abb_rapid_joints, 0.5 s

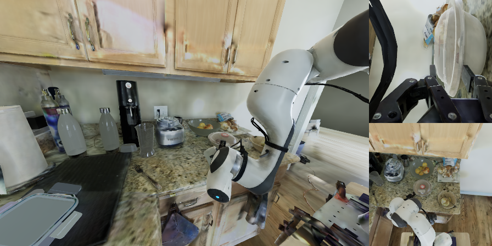R joints 37 46 16 -116 -93 77 72, 510 212 77, 72 -69 3, 2 -2 -100, 41. Camera 83 654 392, 87 -38 -31, -38 -92 4
MoveAbsJ [36.7,46.0,16.2,-116.4,-92.6,76.7,72.1], vmax, fine, tool0;
g_MoveTo 41.2;

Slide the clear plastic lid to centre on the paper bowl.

MoveAbsJ [36.5,43.1,19.8,-117.7,-88.9,78.3,70.6], vmax, fine, tool0;
g_MoveTo 41.7;
